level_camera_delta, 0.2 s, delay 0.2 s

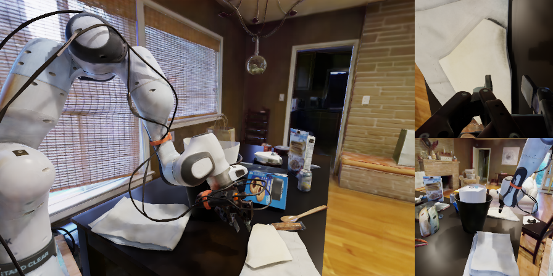R 124 436 601, 41 91 -8, -79 40 46, 40. Camera 538, 0 21 98, 100 -1 0

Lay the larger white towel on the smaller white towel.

R521516503494487497501
